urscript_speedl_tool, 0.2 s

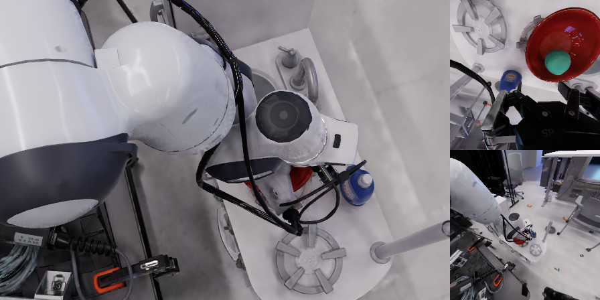R 164 1007 255, 27 96 9, -55 7 83, 80. Camera 1130, 0 97 25, 100 0 0

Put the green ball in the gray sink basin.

speedl(in_tool([0.025, 0.091, -0.011, -0.09, 0.00, -0.37]), a=5)
rq_move(21)
